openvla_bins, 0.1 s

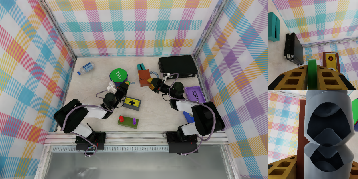R 94 -49 863, -90 -41 17, 2 33 94, 40. L -44 -40 899, 51 -76 40, 10 -41 -91, 9. Camera 967, -1 -50 -87

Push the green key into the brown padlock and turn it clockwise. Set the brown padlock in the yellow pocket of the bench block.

128 128 128 128 128 128 0 130 128 128 128 128 128 0
